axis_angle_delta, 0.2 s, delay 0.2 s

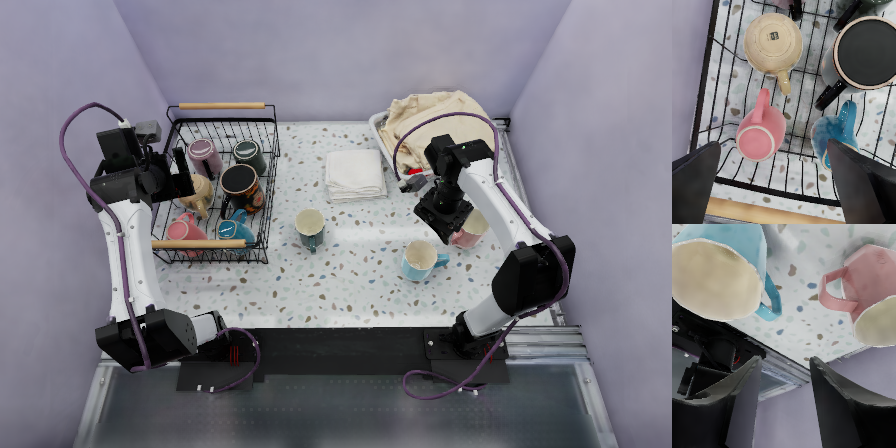R 225 -259 171, -2 -1 -100, 73 -69 0, 42. L 296 388 269, 67 15 -72, 22 -98 -1, 85. Camera -183 2 957, 49 1 -87, -1 -100 -1

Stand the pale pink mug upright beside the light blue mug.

right position: 3.7 -5.2 0.7; rotation: 0.05 -0.01 -1.00 10.5; gripper: 4.2
left position: 0.0 0.0 -0.1; rotation: -0.32 0.82 0.47 0.2; gripper: 8.6
